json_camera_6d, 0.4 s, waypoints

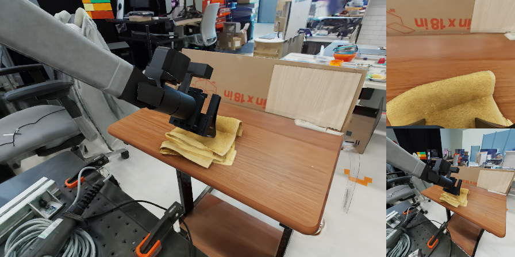R 22 6 565, 58 15 80, 75 28 -60, 73. Camera 339, -6 -84 -55
{"arm": {"position": [0.022, 0.006, 0.565], "rotation": [0.315, -0.948, -0.052, 0.748, 0.281, -0.602], "gripper": 0.073}}

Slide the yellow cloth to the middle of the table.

{"arm": {"position": [-0.046, 0.032, 0.588], "rotation": [0.332, -0.941, 0.064, 0.824, 0.257, -0.505], "gripper": 0.073}}
